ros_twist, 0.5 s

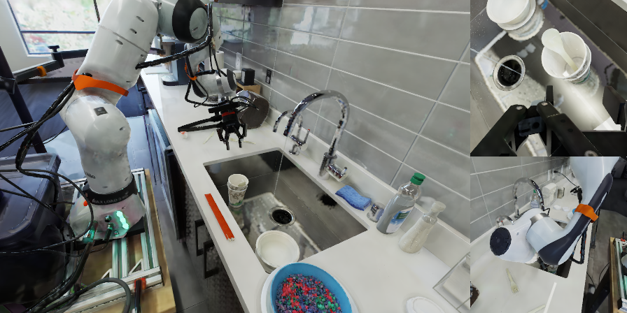R 467 200 240, -7 -63 -77, -77 53 -36, 56. Camera 105 -601 774, 35 76 -55, 92 -39 5

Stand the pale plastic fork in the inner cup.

twist: {linear: {x: 0.020, y: 0.077, z: 0.016}, angular: {x: 0.22, y: -0.42, z: -0.50}}
gripper: {position: 0.055}
